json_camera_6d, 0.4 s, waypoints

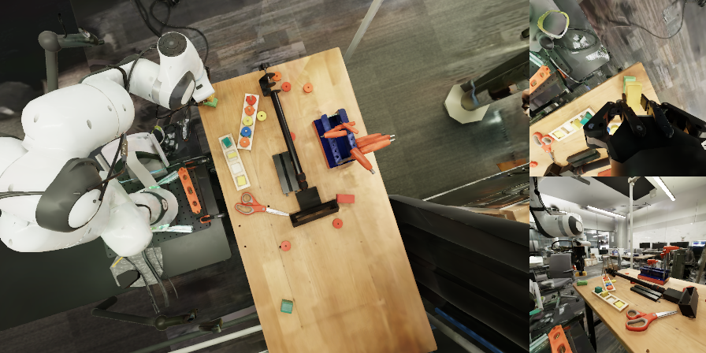R -213 -291 1010, 0 7 100, 25 -97 6, 31. Camera 1072, -1 -6 -100
{"arm": {"position": [-0.213, -0.291, 1.010], "rotation": [-0.967, -0.252, 0.018, 0.253, -0.965, 0.064], "gripper": 0.031}}

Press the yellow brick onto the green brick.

{"arm": {"position": [-0.212, -0.291, 1.035], "rotation": [-0.968, -0.250, 0.019, 0.251, -0.966, 0.064], "gripper": 0.000}}
